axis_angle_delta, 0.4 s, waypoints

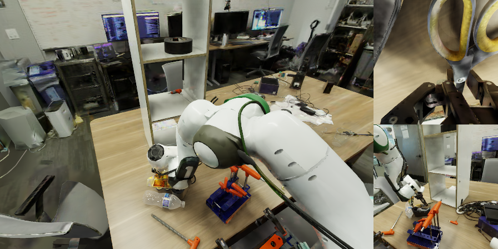R 661 184 20, 36 -20 -91, 50 86 1, 20. Camera 28 368 832, 73 -36 -59, -44 -90 0

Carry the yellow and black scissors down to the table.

position: -0.1 0.0 0.2; rotation: -0.49 0.82 -0.28 0.2; gripper: 0.0
